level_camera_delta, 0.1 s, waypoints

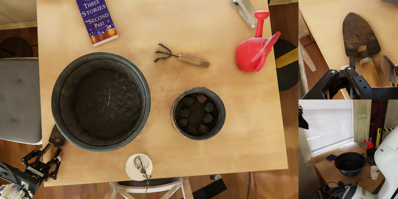R -391 931 -107, 33 62 71, 91 -1 -41, 46. Camera 947, -4 100 8, 100 4 0

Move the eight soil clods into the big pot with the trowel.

R498502501500501500459
